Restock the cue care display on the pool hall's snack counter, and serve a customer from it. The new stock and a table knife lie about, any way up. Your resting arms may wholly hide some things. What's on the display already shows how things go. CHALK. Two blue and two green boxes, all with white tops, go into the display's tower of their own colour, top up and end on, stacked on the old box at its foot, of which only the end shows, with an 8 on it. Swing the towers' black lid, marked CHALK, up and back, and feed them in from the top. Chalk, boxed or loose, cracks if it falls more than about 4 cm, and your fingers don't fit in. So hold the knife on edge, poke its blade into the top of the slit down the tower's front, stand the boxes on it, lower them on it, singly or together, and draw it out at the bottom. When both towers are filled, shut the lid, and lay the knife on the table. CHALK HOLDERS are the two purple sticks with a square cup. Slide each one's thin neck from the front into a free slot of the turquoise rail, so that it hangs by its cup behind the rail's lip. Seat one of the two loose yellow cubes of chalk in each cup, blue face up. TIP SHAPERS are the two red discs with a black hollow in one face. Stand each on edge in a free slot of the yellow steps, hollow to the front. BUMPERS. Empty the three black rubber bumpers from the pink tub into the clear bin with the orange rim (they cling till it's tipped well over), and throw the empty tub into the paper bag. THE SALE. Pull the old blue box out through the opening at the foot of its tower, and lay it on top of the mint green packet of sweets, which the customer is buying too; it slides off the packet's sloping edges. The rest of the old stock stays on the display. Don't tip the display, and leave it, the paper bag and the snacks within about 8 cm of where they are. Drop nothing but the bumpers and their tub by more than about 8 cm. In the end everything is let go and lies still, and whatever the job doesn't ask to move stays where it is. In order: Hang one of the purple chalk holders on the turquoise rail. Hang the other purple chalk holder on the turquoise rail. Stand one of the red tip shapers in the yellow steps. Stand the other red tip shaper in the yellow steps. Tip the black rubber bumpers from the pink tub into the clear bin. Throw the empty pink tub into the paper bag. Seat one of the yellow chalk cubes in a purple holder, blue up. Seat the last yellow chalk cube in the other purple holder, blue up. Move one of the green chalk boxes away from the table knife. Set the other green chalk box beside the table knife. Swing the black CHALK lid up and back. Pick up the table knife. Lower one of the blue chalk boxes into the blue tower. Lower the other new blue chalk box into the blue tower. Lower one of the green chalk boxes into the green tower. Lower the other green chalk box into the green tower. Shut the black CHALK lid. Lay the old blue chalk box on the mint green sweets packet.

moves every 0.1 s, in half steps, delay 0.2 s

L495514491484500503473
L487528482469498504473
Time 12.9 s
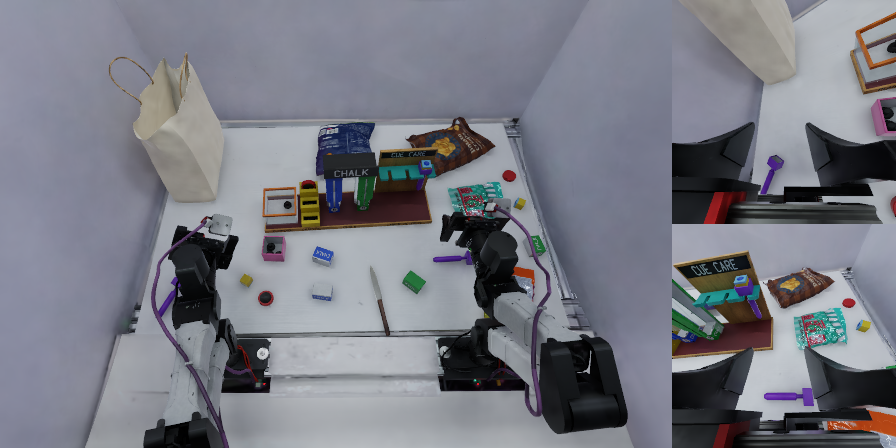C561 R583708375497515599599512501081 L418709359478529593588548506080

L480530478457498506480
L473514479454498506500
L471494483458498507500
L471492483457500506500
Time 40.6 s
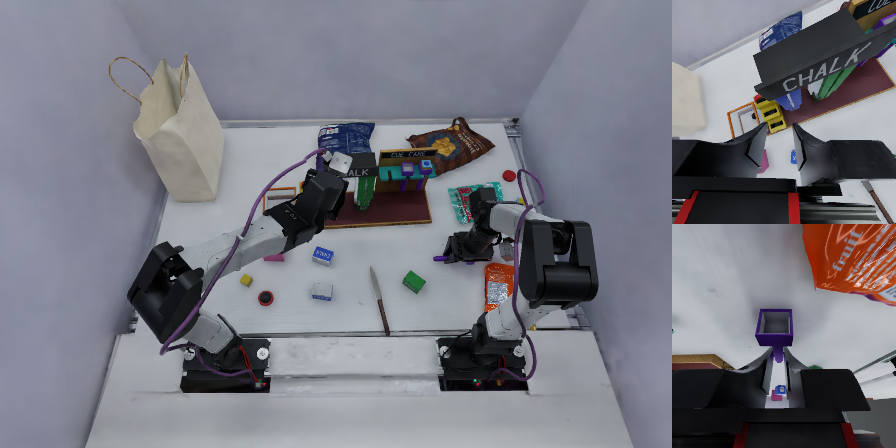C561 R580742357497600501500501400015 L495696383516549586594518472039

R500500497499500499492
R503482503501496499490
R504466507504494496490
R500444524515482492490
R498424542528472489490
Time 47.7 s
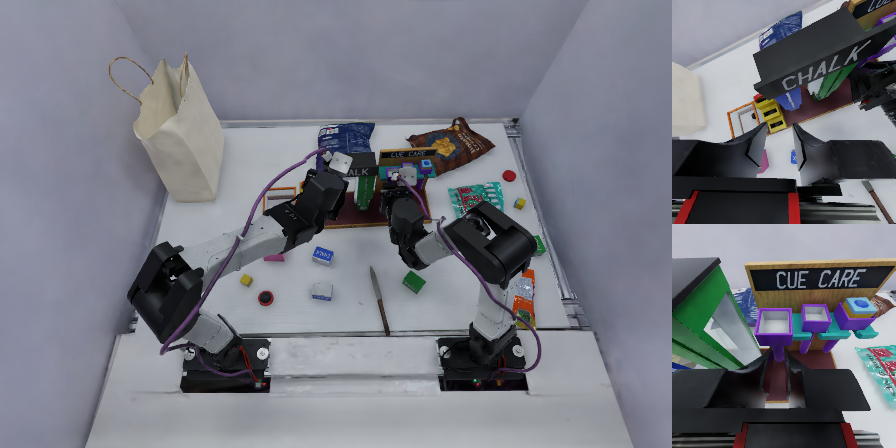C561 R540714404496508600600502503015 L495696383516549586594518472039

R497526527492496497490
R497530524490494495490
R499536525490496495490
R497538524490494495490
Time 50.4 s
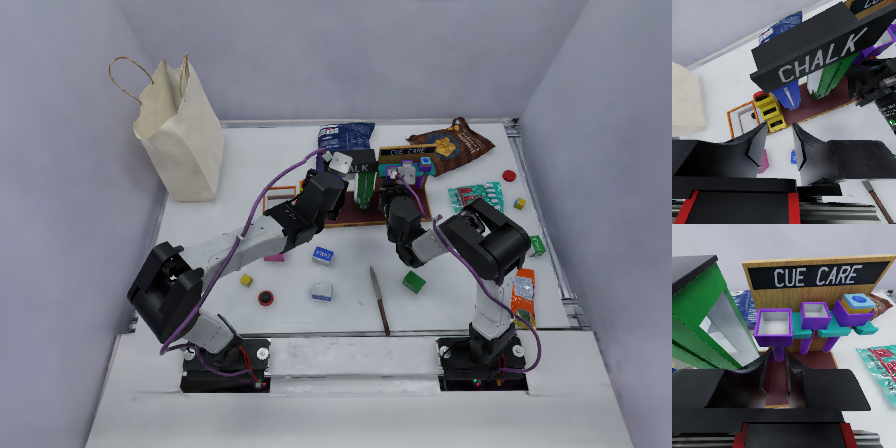C561 R540715405499507600600502501015 L495696383516549586594518472039

R497512481495494497490
R497510481495494497490
R497512476493494495490
R500514473492494497490
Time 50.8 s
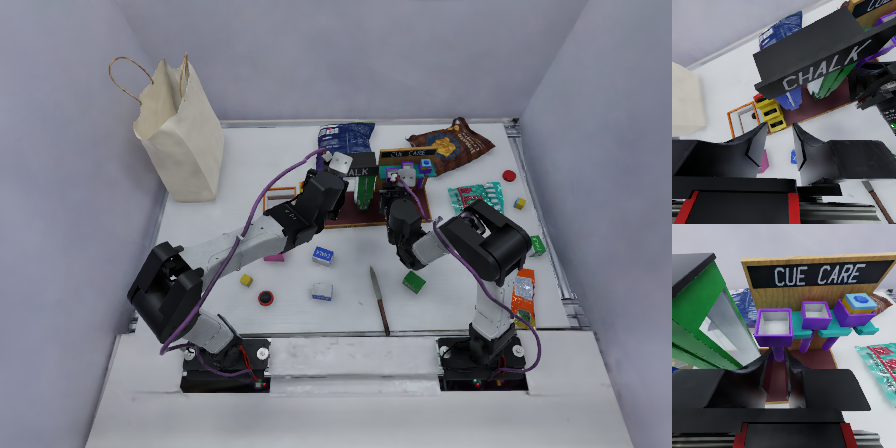C561 R540715404498507600600502501015 L495696383516549586594518472039

R501512475492494497490
R500510479495494497490
R500510482495494497490
R500514482495496497490
R500514482495496497490
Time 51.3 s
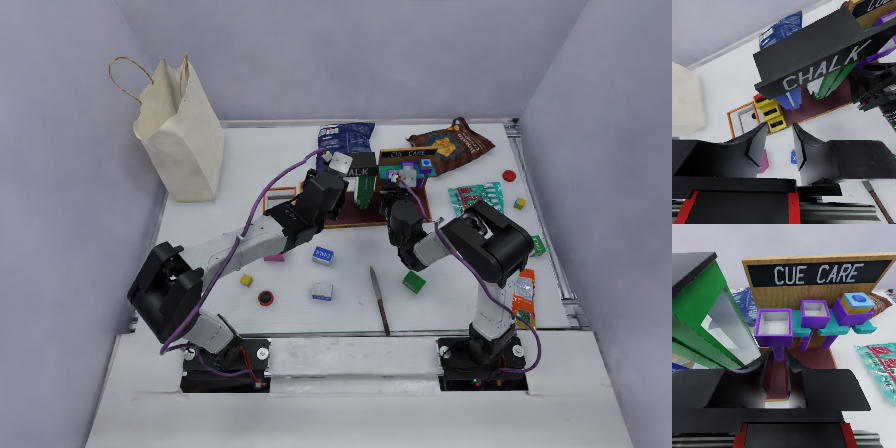C561 R540715403497507600600502503015 L495696383516549586594518472039

R501512483495496497490
R499510484495496497490
R496502490
R496500496
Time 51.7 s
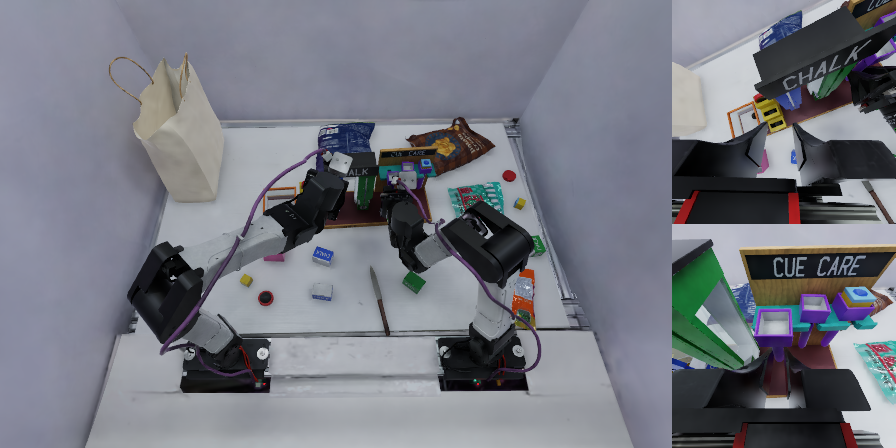C561 R541717401497509600600501503015 L495696383516549586594518472039

R497504497
R501508499
R501506499
R500504500
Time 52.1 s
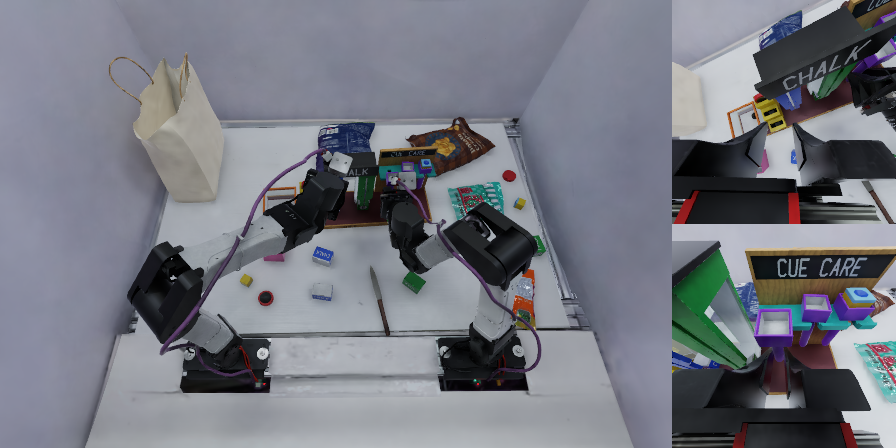C561 R540716401495510599600500505015 L495696383516549586594518472039

hold
hold
hold
R500504508
